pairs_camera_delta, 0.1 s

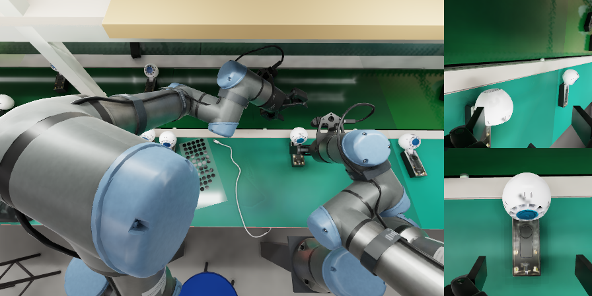R 299 10 713, 1 3 100, 100 1 -1, 87. L 255 -124 706, 77 21 60, 64 -35 -69, 87. Camera 764, 0 -40 -92

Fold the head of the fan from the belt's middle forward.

R: position x=+0 y=-1 z=-13 rotation rx=+0.5 ry=+0.0 rz=+0.1 grip=+1 | L: position x=+0 y=+0 z=+0 rotation rx=+0.0 ry=+0.0 rz=+0.0 grip=+1
